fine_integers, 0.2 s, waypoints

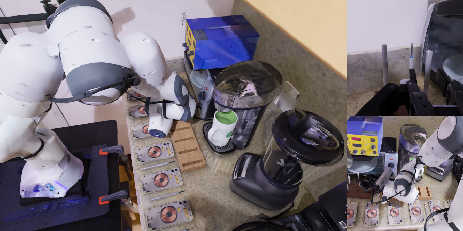R 516 334 105, 41 91 0, 91 -41 0, 31. Camera 324 -455 749, 15 65 -75, 97 -23 0
51551,33413,10548,-15130,-9745,-15127,3106

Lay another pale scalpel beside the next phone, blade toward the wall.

51704,33160,10448,-15135,-9725,-15230,3065
